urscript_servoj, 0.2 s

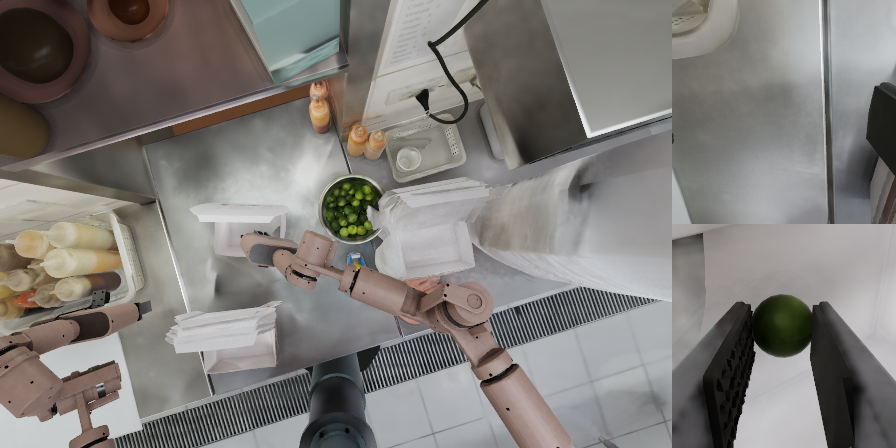R joints -17 109 10 -40 61 56 -96, 539 111 42, 35 38 -86, 32 81 49, 22. L joints 20 71 -57 -93 -64 139 -52, 422 419 179, -1 1 -100, -1 -100 -1, 82. Camera 493 -89 997, 4 -1 -100, -19 -98 0
servoj([-0.3039, 1.9038, 0.1772, -0.6903, 1.0678, 0.9852, -1.6738]) # right
rq_move(186) # right
servoj([0.3563, 1.2451, -0.9978, -1.6234, -1.1234, 2.4230, -0.9125]) # left
rq_move(1) # left

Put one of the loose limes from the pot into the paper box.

rq_move(149) # right
